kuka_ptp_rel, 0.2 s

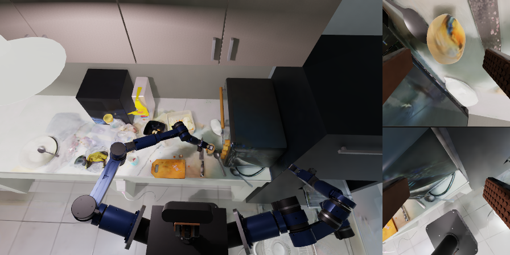R joints 99 -45 -150 -56 -146 -84, 236 -506 400, 56 -1 -83, -51 -79 -34, 75. L joints 1 89 -48 81 -45 -34, 513 -100 78, 25 -43 -87, 46 84 -28, 74. Camera -99 -22 1343, 52 3 -86, 4 -100 -1

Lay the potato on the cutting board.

L: PTP_REL {A1 0.84, A2 1.50, A3 2.14, A4 -0.08, A5 0.51, A6 1.01}
L: GRIP(75.4)
